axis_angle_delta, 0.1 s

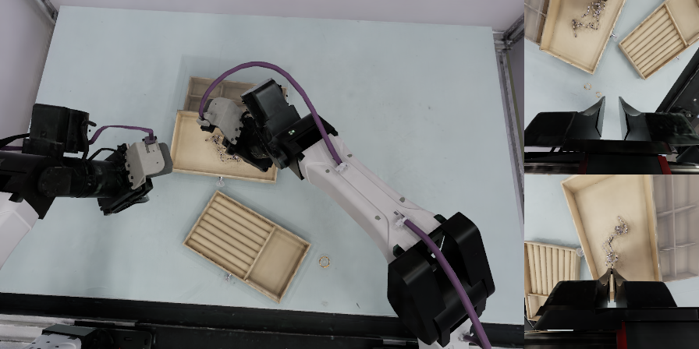R 383 50 64, 16 57 -80, 96 -29 -2, 4. L 287 229 126, 22 -50 -84, -91 -41 1, 26. Camera 147 1 753, 28 2 -96, 6 -100 0

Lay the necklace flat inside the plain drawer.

right position: -0.2 -1.7 -0.3; rotation: -0.94 0.32 -0.11 2.2; gripper: 2.0
left rotation: 0.20 0.33 -0.92 0.1; gripper: 2.6
